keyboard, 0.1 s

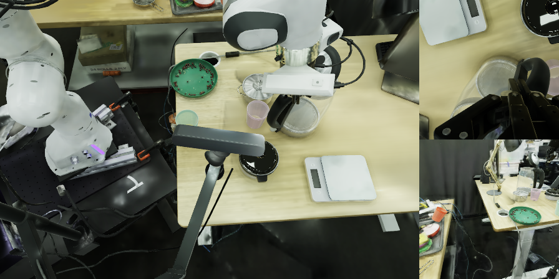R 229 574 413, 26 96 -2, -93 26 26, 6. Camera 836, 1 89 45, 100 -1 0

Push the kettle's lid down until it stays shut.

> d7 r18 w12 q2 l2 x6
